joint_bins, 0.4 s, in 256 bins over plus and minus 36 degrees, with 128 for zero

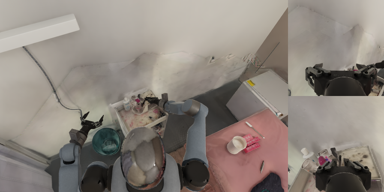R joints -157 -76 59 55 144 18 -25, 703 -18 156, 59 65 -48, 53 -76 -38, 22. L joints 96 -63 -71 -135 -41 35 24, 418 317 427, 92 -28 -27, -28 -96 3, 103. Camera -101 -11 1398, 55 1 -83, -2 -100 -2

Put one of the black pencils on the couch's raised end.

128 128 128 128 128 127 127 0 128 128 128 128 128 128 128 255
